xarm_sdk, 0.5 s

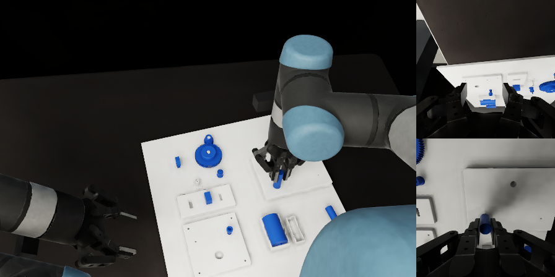R 539 -164 64, -16 1 -99, 23 -97 -5, 15. L 402 130 98, 5 -67 -74, 100 7 0, 51. Camera 153 -10 755, 57 -1 -82, -2 -100 0
right.set_servo_cartesian([539.3, -164.5, 64.3, -176.9, 9.0, 14.1])
right.set_gripper_position(151)
left.set_servo_cartesian([401.7, 129.6, 98.2, -180.0, 42.1, 94.0])
left.set_gripper_position(515)

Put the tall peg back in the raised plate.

right.set_servo_cartesian([536.9, -164.5, 65.1, -177.7, 5.5, 14.0])
right.set_gripper_position(1)
left.set_servo_cartesian([401.8, 129.6, 98.3, -180.0, 42.1, 94.0])
left.set_gripper_position(516)
